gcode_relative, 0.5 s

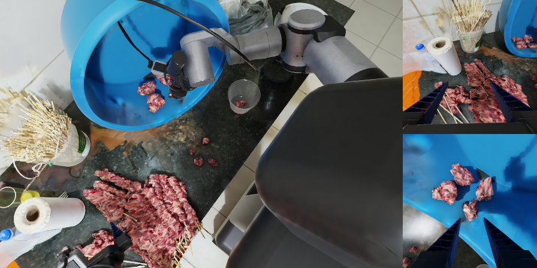R 493 -181 96, 41 4 -91, 33 -94 11, 56. L 342 329 208, 79 -19 -58, -26 -97 -4, 103. Camera 169 80 874, 18 -21 -96, -79 -62 -1

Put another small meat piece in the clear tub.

T1 G91 G1 X-6.9 Y8.1 Z-1.7 A0.5 B0.8 C-1.0 S56.3
